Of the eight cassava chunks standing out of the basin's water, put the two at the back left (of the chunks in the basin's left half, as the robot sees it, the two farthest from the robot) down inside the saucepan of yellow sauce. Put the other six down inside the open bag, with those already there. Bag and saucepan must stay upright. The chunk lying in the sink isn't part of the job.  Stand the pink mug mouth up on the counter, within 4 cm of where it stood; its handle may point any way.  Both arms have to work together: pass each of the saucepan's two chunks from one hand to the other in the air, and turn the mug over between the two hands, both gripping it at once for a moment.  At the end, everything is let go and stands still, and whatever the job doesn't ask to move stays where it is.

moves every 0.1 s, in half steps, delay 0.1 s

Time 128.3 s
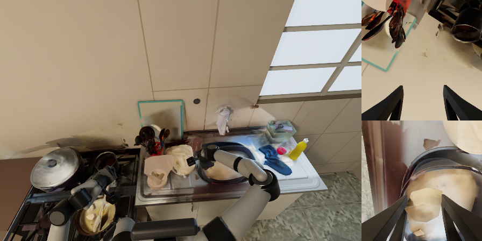C545 R532732382500600503469497595038e569639310 L416677346497563578417542463047e390707252

R468470500502460502490
R470474496500460500490
R470472500502462498490
R468466506504462498490
R470468506504460500490
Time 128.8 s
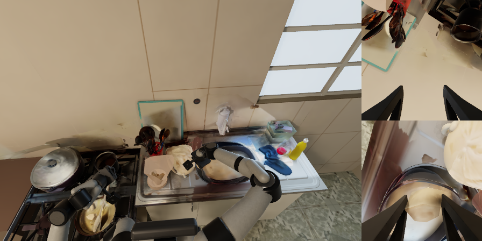C545 R523727381496600503441495581038e569639309 L416677346497563578417542463047e390707252

R470470504504458500490
R470470504504460498490
R468472502502460498490
R468472502502460498490
R470472502502460498490
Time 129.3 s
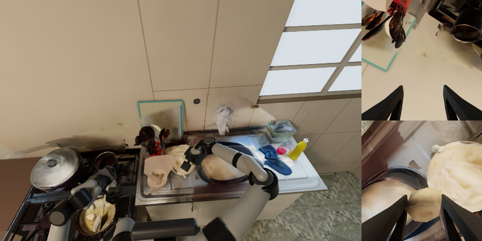C545 R514720381493600504416492554038e567638311 L416677346497563578417542463047e390707252

R470476502500460498490
R468476502500460498490
R468478502500460498490
R468478502500460500490e490514527
R468478502500460500490e488516531
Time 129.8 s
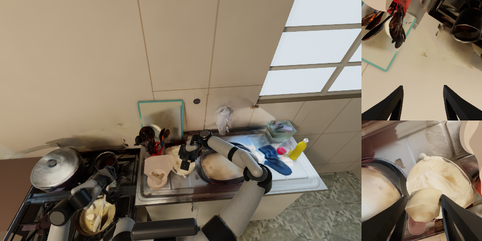C545 R505713380491600502403491520038e564639316 L416677346497563578417542463047e390707252

R470480500500460498490
R476486500500470496490
R480490503500482498490
R488494503500488498490
R492494503500490498490
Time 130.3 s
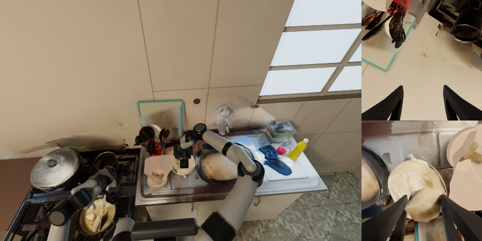C545 R498709380490599499401490495038e560641322 L416677346497563578417542463047e390707252

R490492503502490498490
R490492501502488498490
R492492503502490498490
R498496504500494498490
R502498504
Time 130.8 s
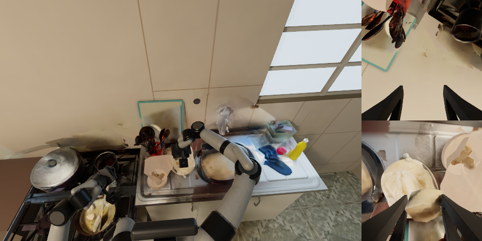C545 R495708380490599498402489485038e559642324 L416677346497563578417542463047e390707252

R502500504
R502498504
R502498504
R502498504
hold
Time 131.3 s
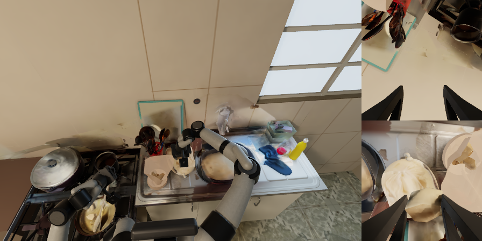C545 R496708380490600498402490485038e558642325 L416677346497563578417542463047e390707252

hold
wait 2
R472490496500490500490
R444482492500480500490
R431478487500478502490
R431498485500488500490
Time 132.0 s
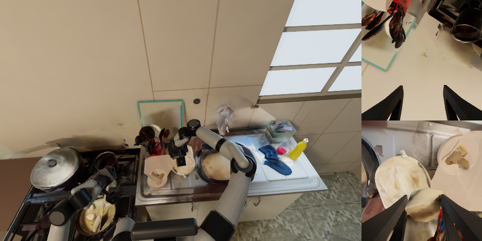C545 R490706380491600498403491477038e554642327 L416677346497563578417542463047e390707252

R433514487
R427522489
R453516491
R472536494
R482560501
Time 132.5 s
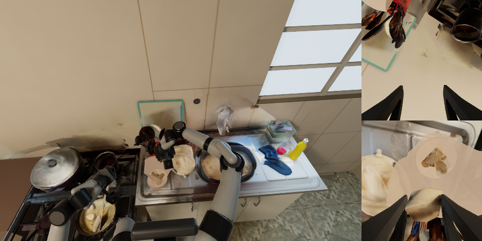C545 R475708377491600498404491473038e546644332 L416677346497563578417542463047e390707252

R472576496
R469556488496498506490
R470550492498498506490e495536520
R472556496
R470562494498500506490
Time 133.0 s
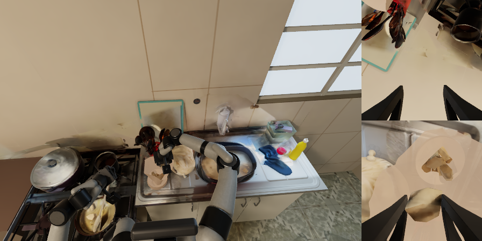C545 R472722378494600498404493474038e545651336 L416677346497563578417542463047e390707252

R470548492498500506490
R480528495
R486524497
R486524501
R486526499
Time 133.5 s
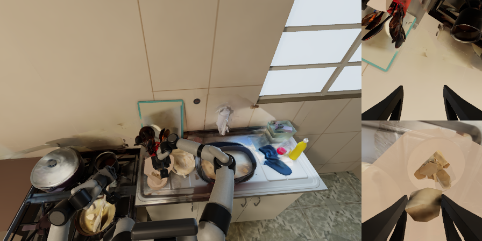C545 R468731377493600498404493473038e543657339 L416677346497563578417542463047e390707252

R486522497
R488518499
R488518499
R488518497
R488516497
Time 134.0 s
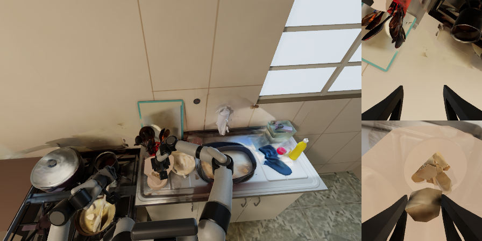C545 R467735377493600498404493473038e542660340 L416677346497563578417542463047e390707252

R490512499
R492508499
R492504499
R492504499
R494504500
R494504500
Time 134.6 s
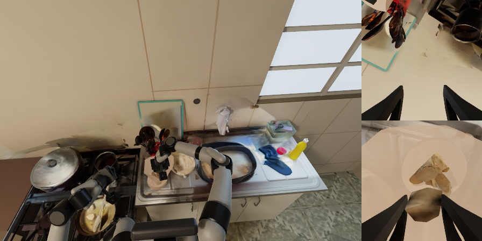C545 R466737377492600498404492473038e541661340 L416677346497563578417542463047e390707252

hold
hold
hold
hold
R498504500
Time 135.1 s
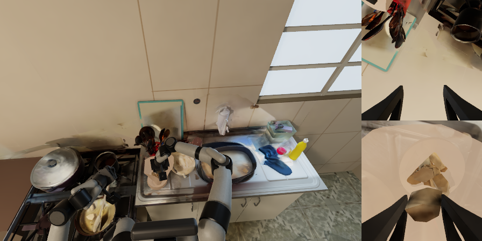C545 R465737377491600498404491474038e541661340 L416677346497563578417542463047e390707252

R498508500
R496512498
R494514498
R494512500
R494512500
R494514500
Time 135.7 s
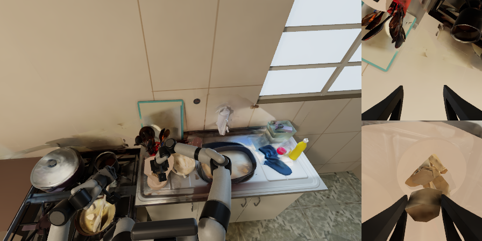C545 R464740377491600498404491474038e540663341 L416677346497563578417542463047e390707252

R494512498
R494512498
R494512500
R494512500
R494512498
